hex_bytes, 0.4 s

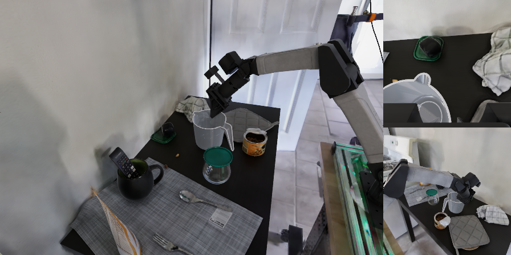R 75 456 748, -68 72 14, 34 14 93, 26. Camera 558, -2 57 82, 100 3 0

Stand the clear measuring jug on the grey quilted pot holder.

7E780582D8098057F7A63
